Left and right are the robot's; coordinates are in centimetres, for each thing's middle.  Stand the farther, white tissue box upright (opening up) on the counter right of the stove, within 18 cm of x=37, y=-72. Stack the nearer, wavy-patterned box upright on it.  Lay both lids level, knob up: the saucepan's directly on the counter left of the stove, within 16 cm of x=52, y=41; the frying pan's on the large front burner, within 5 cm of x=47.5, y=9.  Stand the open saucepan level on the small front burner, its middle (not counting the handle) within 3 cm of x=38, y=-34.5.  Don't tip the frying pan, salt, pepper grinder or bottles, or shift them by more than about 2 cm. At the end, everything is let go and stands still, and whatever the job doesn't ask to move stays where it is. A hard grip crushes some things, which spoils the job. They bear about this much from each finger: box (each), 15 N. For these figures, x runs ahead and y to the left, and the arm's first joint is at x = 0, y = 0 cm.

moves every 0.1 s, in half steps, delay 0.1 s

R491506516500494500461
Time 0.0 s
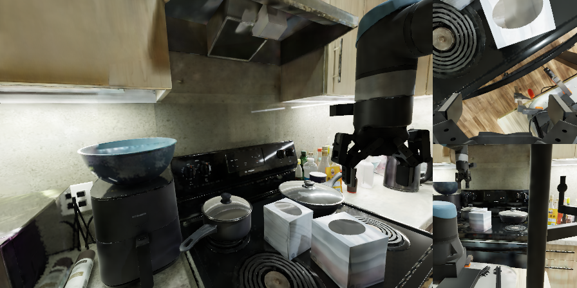C508 R574539323500600498599499488085

R480512532500488500461
R458528567500474500462
R443538590500466500478
R430548613500458500493
R429548617502456501500
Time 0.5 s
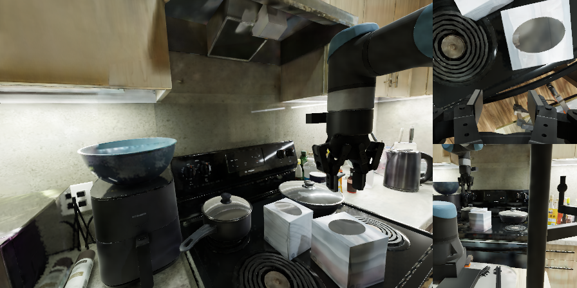C508 R566544336500600498600500504046

R427550618502454501500
R427550618500454500500
R431564611500458500500
R434576606500460500500
R455582568500476500500
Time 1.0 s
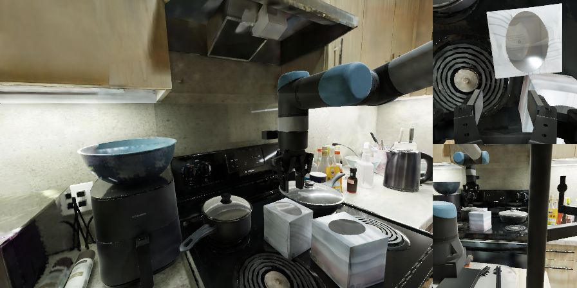C508 R550556363500600500593500538046

R474580538500490500500
R493550509
R498524501
R499504496
R501504496
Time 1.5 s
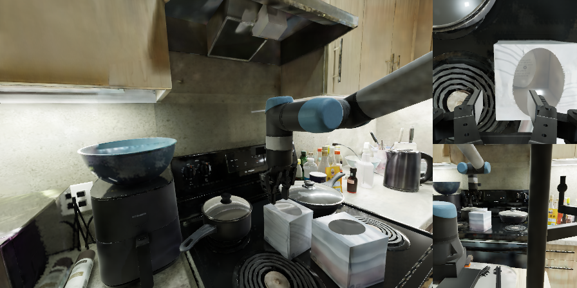C508 R545567370500600500590500545046

R501504496
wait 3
R498520501
R495536503498498499500
R495550503
R498548501
R500548500
R500546500
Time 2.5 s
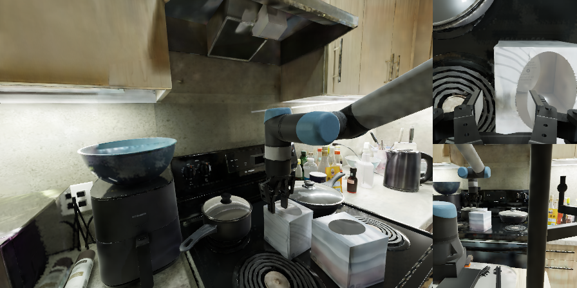C508 R545576370501600499589500545046

R500546500
R500546500
R500544500
R500542500
R500526500
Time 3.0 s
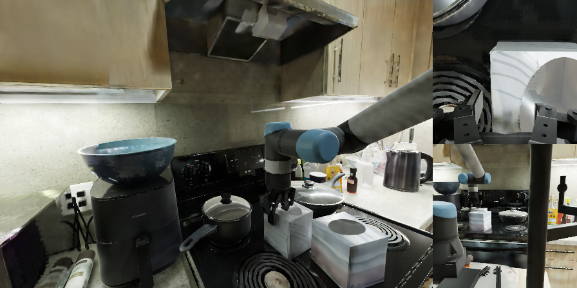C508 R545586370501600499589500545046

R500512500
hold
hold
R500500500500498500481
R500500500500498500481
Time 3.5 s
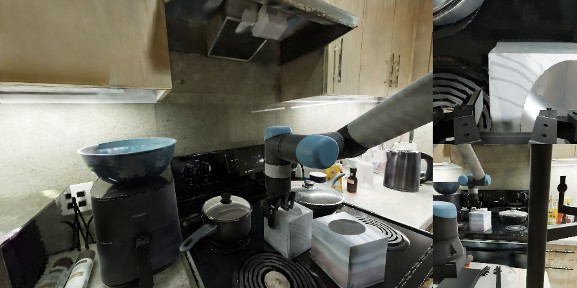C508 R545588370501600499589500545045

R500500500500500500482
hold
hold
hold
R500500500504500495500
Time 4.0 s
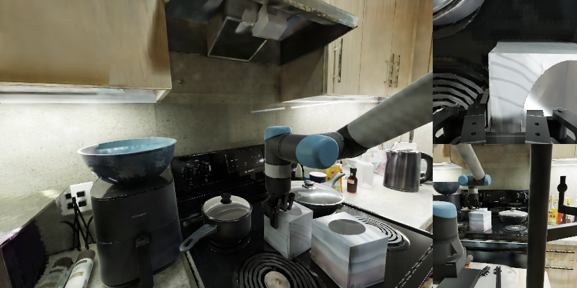C508 R545588370501600499589500546027

R499500502508500488500
R498498499512500480500
R496496499513500477500
R494484498510500480500
R492476500508500486500
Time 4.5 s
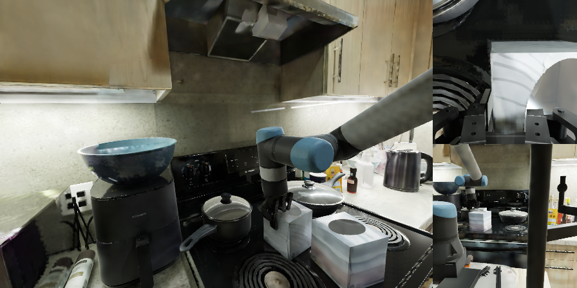C508 R544588370512599506588486545027

R494452500504500493500
R494434500
R495428503
R497440503
R497464503
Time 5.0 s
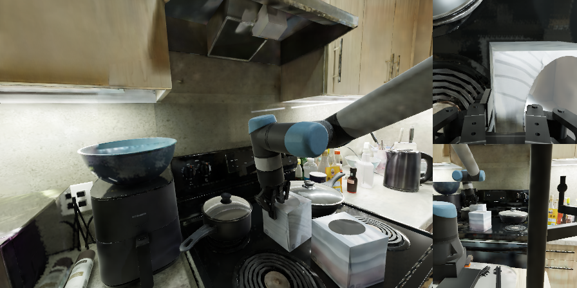C508 R543578369517598508587481545027

R499480502
R499492504
R499492504
R499494504
R499494502
R499496502
R499496502
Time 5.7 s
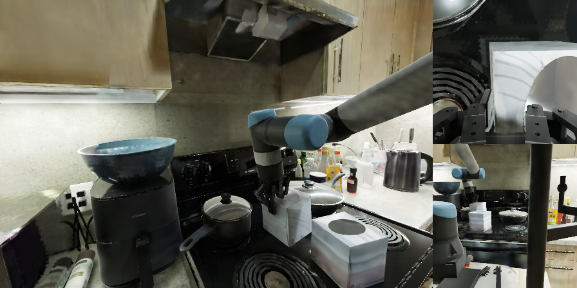C508 R543575369517598508587481545027

hold
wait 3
R500480500
R500460500
R502420501
R504394501
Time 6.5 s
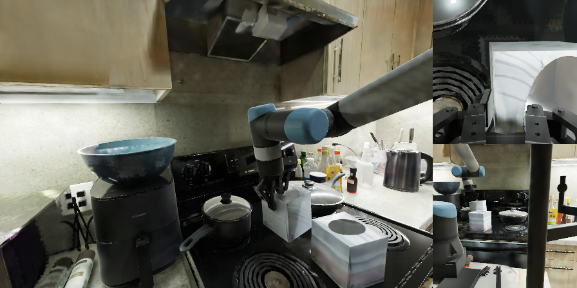C508 R543570369517598508587481545027

R524382511
R543390518
R580424533
R604452542
R626482553499502502500
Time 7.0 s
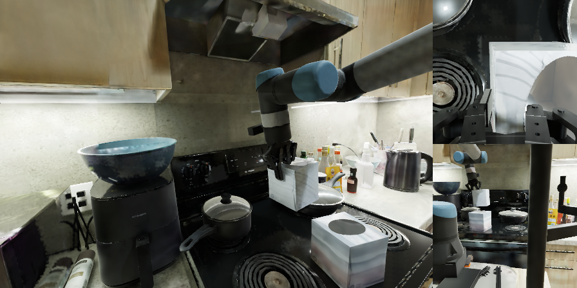C508 R552548374517598508587481545027

R630494554
R633502552
R633504552498502499500
R633504552
R633504552498502501500
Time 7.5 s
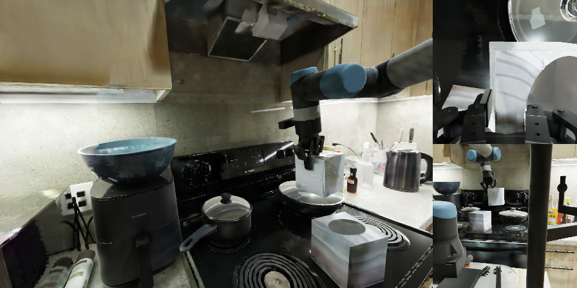C508 R582546386517598508588481544027

R632504554
R632504554499502502500
R632504556
R632504554499504502500
R632504556
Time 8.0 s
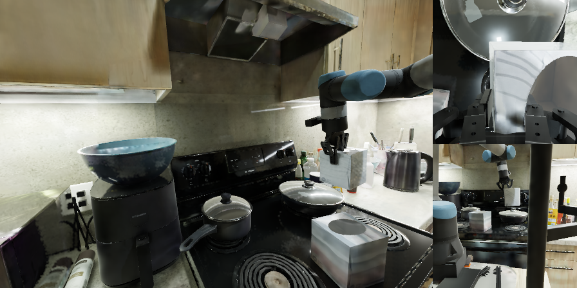C508 R612546398516598507589482542027

R632504556
R632504556
R632504556499502502500
R634506557
R634508557
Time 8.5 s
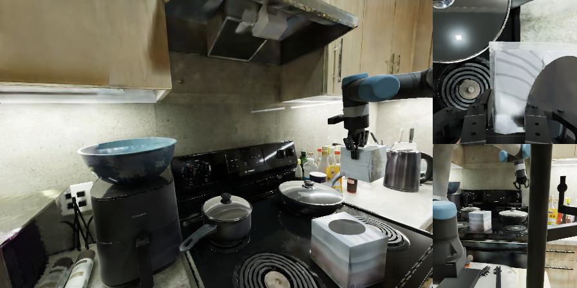C508 R642546410516599507590483541027

R632522554
R628532553499502502500
R621558551
R613574547499504502500
R595606540498502501500
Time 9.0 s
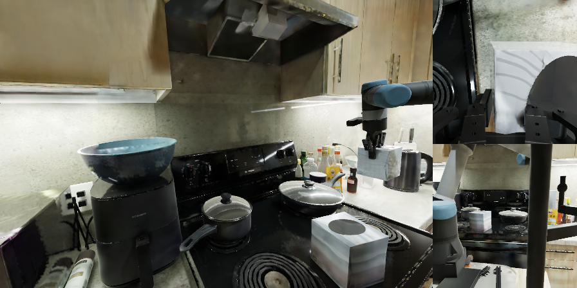C508 R671552422515599506590484539027

R580620533497500503500
R552640521
R535646514499500504500
R515642506
R508632502499500504500
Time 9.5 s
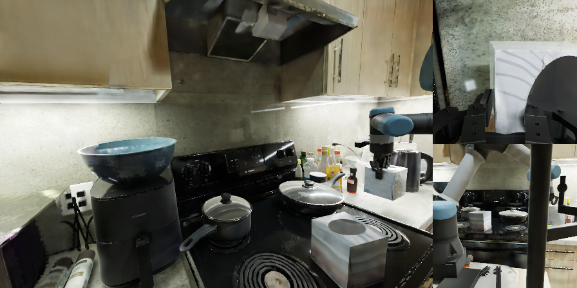C508 R685579428514599505591485539027

R501598498
R499572496
R499548498
R499544496
R499530498
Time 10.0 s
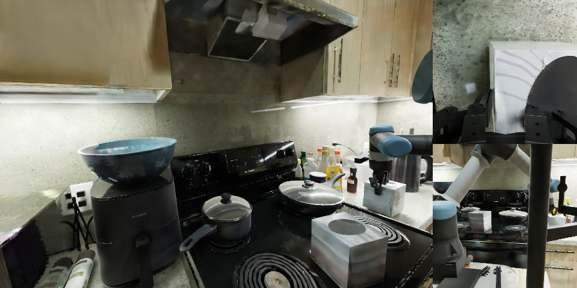C508 R685596429513599506591486539027

R499518496
R499510498
R499510498
R497510497
R499506498
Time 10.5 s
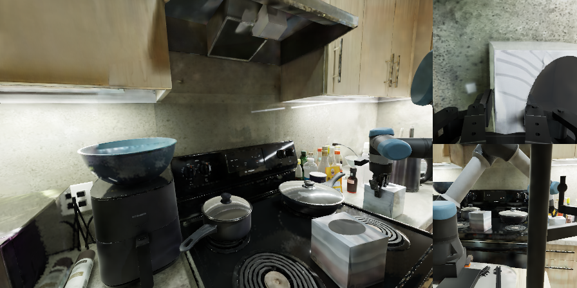C508 R685598429512599505591487539027

R499504498
hold
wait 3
R500500500499500502519
R500500500499500502519
R500498500500500500518
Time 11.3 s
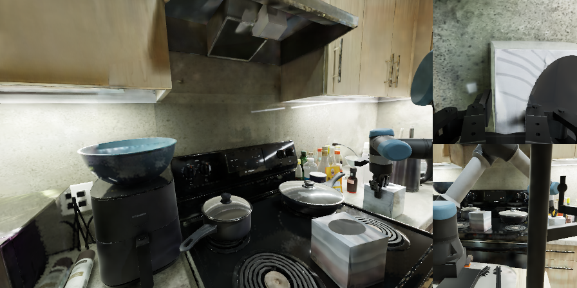C508 R685599428512599505591487539034

R502498501500500500506
hold
hold
hold
hold
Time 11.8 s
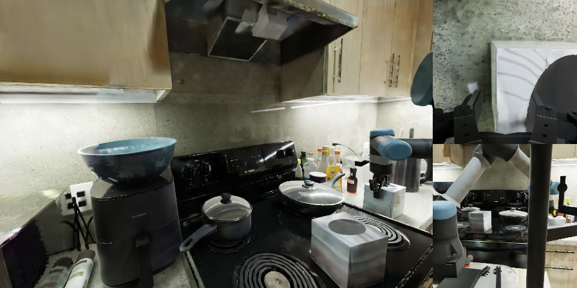C508 R685599428511599505591488539046

R498474499
R494452498
R490408497500496500500
R490380497500490500500
R486354492498478499500
R481352486498468499500
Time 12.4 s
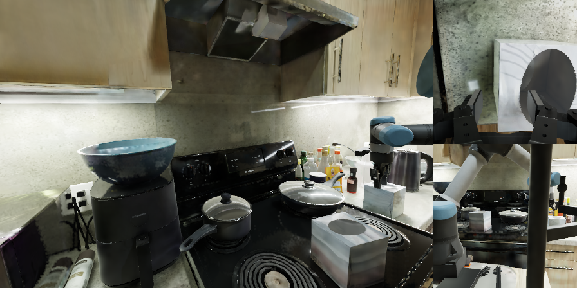C508 R684583427511599504590488543046

R455374462498460501500
R431398443498460501500
R405440419498460501500
R395468410498460501500
R389492400498460501500
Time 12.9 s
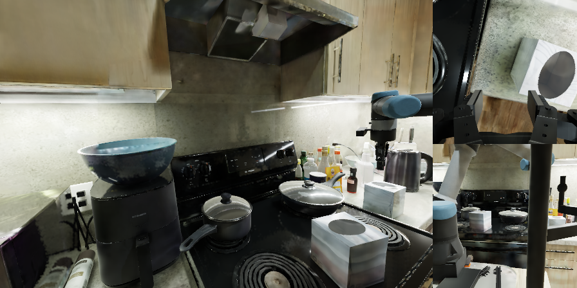C508 R671561416509600505573490567046

R389494402498460501500
R391496402498460501500
R389496402497460503500
R389498400497460503500
R389498400498460501500
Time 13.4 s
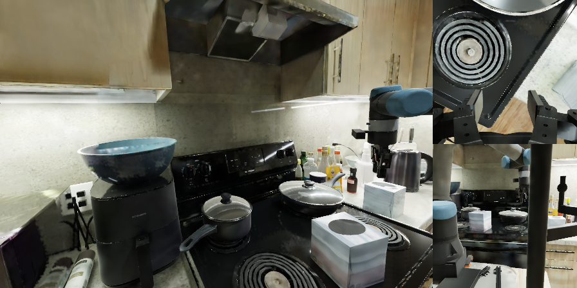C508 R646560393505600505549493587046

R389500400496460501500
R389500402496460501500
R389500402495460503500
R389500400497460503500
R390500398497460503500
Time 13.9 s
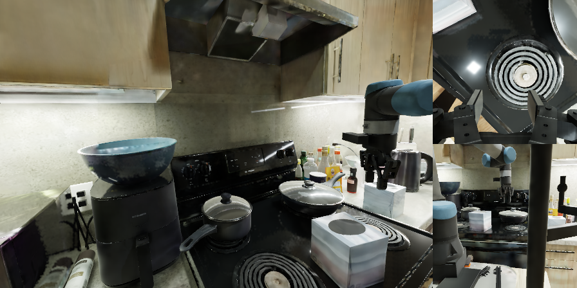C508 R621560371503600503520497598046

R390500398498460501500
R389500400496460501500
R389500400496460501500
R398516404496464501500
R403532410498466501500
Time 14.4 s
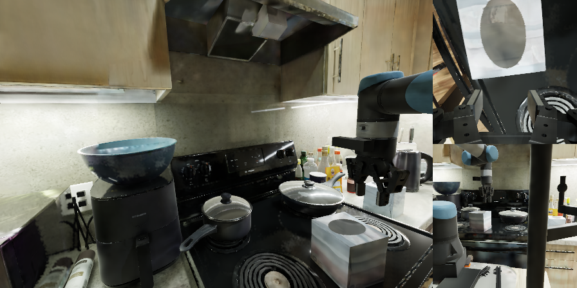C508 R596560349501600501489499599046

R435554438498480501500
R460562464499490502500
R489544488
R493520494
hold
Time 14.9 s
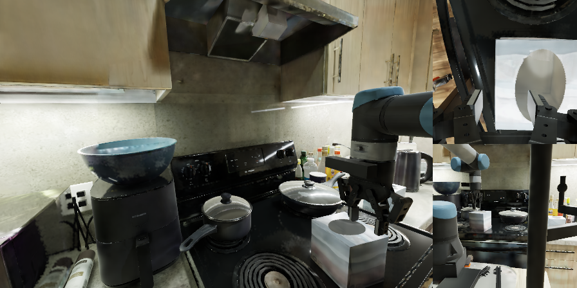C508 R585569339500600500477500597046

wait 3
R500520500
R500538500
R500554500
R500554500
R500554500
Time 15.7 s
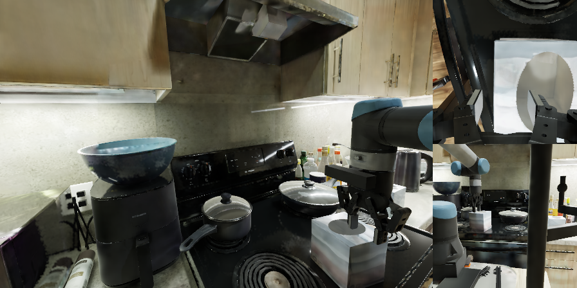C508 R585576339500600500477500597046

R501554498
R501552498
R501550498
R500530500
R500514500
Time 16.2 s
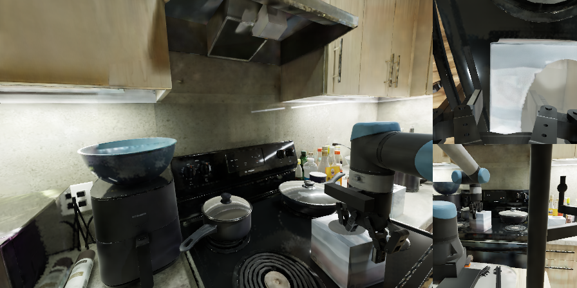C508 R585587338500600500477500597046

hold
hold
R500498500500500500482
R500498500500500500482
R500498500500500500483
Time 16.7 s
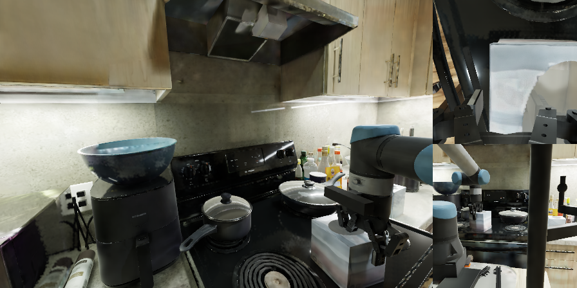C508 R585588338500600500477500597038

hold
hold
hold
R501498502508500502500
R501498502514500502500
R500498500524500505500
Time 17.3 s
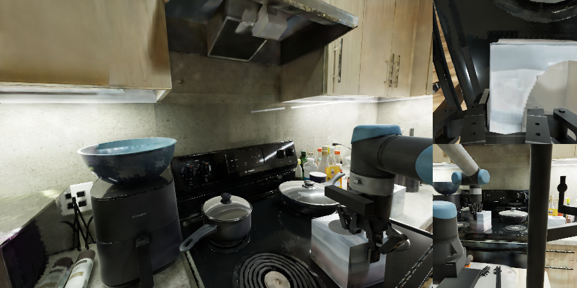C508 R585588339500600502477498597028

R501496496526500505500
R502488492521500506500
R503480490515500504500
R503456490508500502500
R502440492
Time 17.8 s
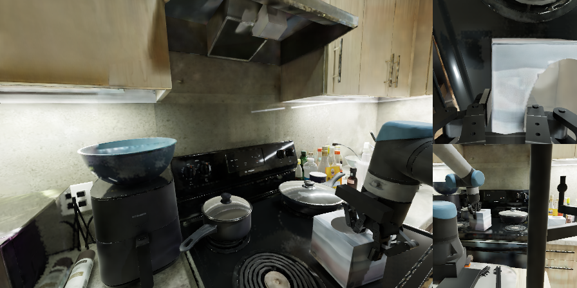C508 R585585338496598518477482596028

R501436496
R501450498
R500472500
R500488500
hold
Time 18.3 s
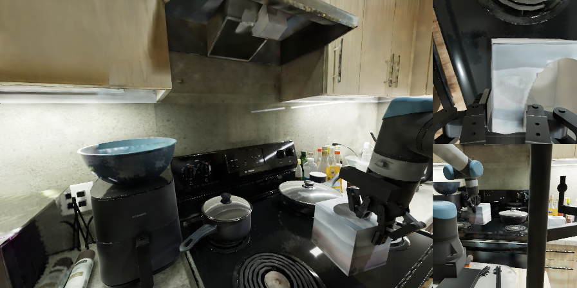C508 R585574337496598519477481595028

hold
R502478501
R502456501
R515420513
R527400522
R558406544
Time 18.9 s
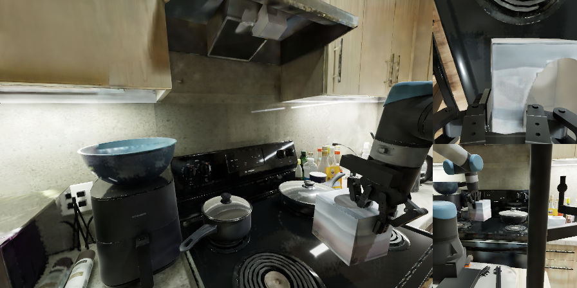C508 R587565338496598519477481595028

R577426557500496500500
R601462575
R605480582498494499500
R611498586
R613498586498494499500
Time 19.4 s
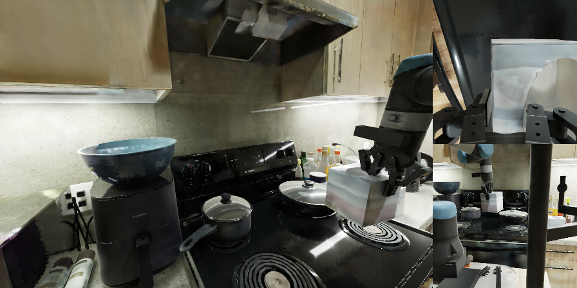C508 R606553352496598518475481595028

R613500586
R613498586500494500500
R611500586500494500500
R613500586500494500500
R613500586498494499500
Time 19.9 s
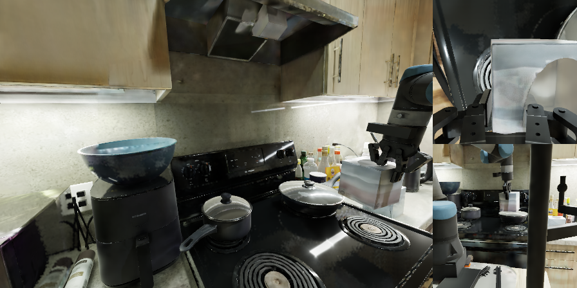C508 R631553372495598517471482594028

R615500587
R613500584500494500500
R613500584
R611500584500494500500
R613500586
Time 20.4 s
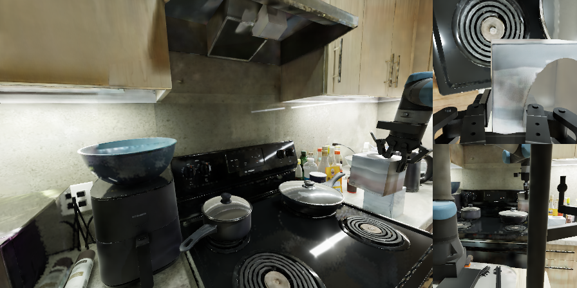C508 R656553391494598517467482593028

R611502584498494499500
R613502584
R611502584498494499500
R613502584
R607508578498494499500
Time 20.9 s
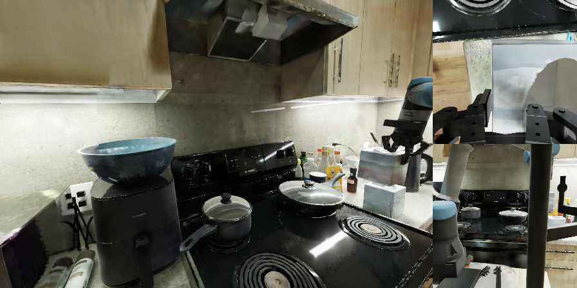C508 R681553410494599516464483592028

R600512572
R571538551496496499500
R548558535494498498500
R521564512492498498500
R510550507
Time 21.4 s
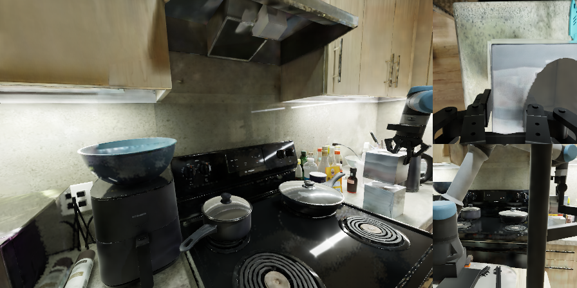C508 R698559423495599513461486591028

R500538500
R500536500
R500524500
R500514500
R499506498
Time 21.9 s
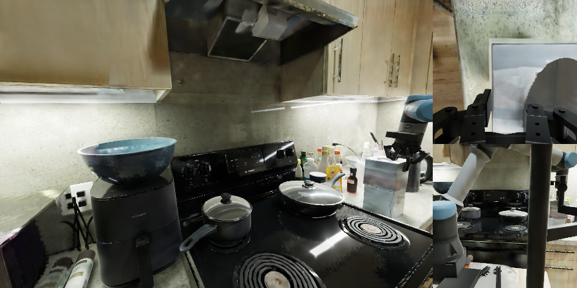C508 R699566424495599512461487591028

R499506498
R498504499
R500504500
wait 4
R501502498500500500518
R501500498500500500518
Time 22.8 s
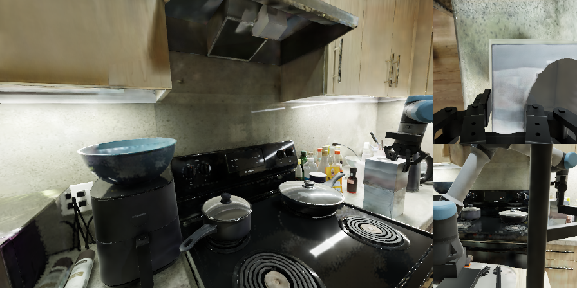C508 R699567424495599511461488591028

R500500500500500500517
hold
hold
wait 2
R501474498
R502452494
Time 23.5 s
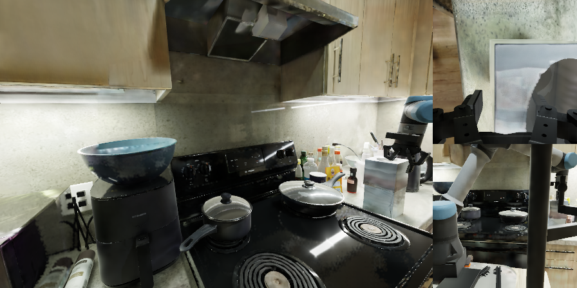C508 R699567424495599511461488591046

R502416492
R503398490501502498500
R474412490501506498524
R445440490498508499524
R396476487498512499523
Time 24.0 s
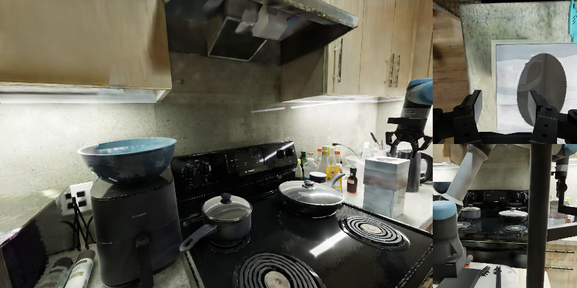C508 R697551422496599511462488592053

R371490484498514499511
R352502479498514499500
R354500481498514499500
R352500479498514499500
R352502480498514499500
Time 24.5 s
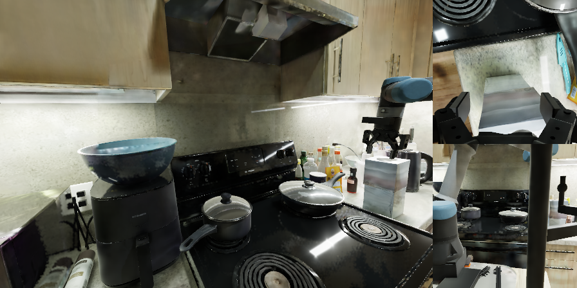C508 R668549418497600509472490596070

R352502479498514499500
R354504481498514499500
R354504479498514499500
R354504481498514499500
R352504479496514499500
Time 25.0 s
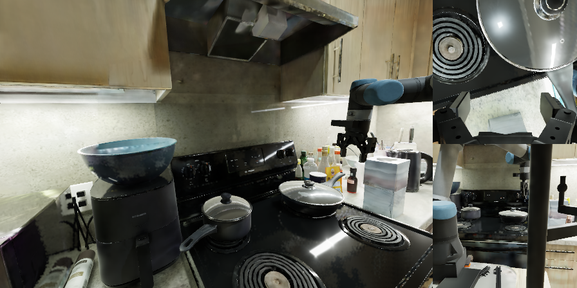C508 R635550414498600508483492598070

R352504479496514501500
R352504479498514501500
R354504479498514499500
R354504479498514499500
R352504479498514499500
